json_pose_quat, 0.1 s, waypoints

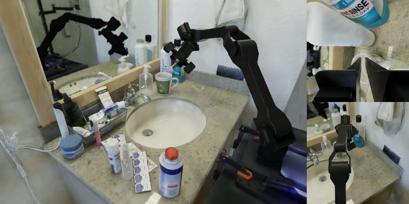R 532 -304 161, 61 -24 -75, -79 -10 -61, 6. Camera 63 551 496, 50 -71 -51, -82 -57 0
{"arm": {"position": [0.532, -0.304, 0.161], "rotation": [0.138, -0.666, 0.658, -0.325], "gripper": 0.006}}

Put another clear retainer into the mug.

{"arm": {"position": [0.574, -0.272, 0.181], "rotation": [0.200, -0.620, 0.683, -0.331], "gripper": 0.000}}
